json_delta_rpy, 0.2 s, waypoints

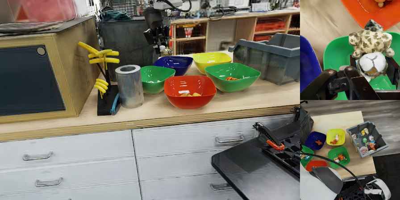R 623 210 197, -20 -11 -97, -42 91 -2, 42. Camera -100 578 397, 81 -33 -48, -41 -91 -8

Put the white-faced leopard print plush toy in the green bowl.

{"arm": {"position": {"x": 12.8, "y": 22.6, "z": -16.0}, "rotation": {"roll": 0.8, "pitch": 0.1, "yaw": -0.3}, "grip": 0.04}}
